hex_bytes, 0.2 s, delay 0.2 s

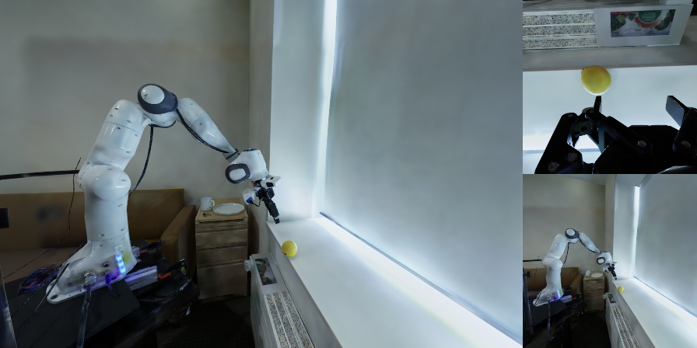R 66 312 752, 34 94 10, -20 -3 98, 89. Camera 835, 0 13 99, 100 0 0

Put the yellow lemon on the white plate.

7F17ED80B800800800000
